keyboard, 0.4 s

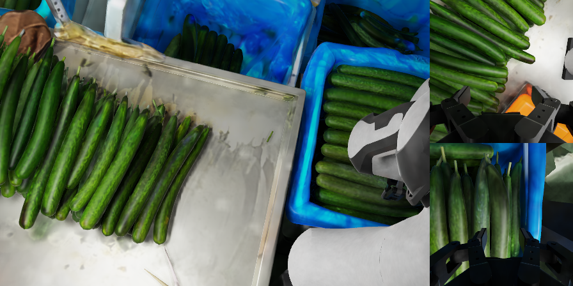R 365 1081 303, -2 98 -20, -26 -20 -95, 46. L -390 808 284, -1 100 -1, 22 -1 -98, 85. Camera 1440, 0 94 34, 100 0 0

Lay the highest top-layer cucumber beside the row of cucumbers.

R> a1 f12 s1 i1
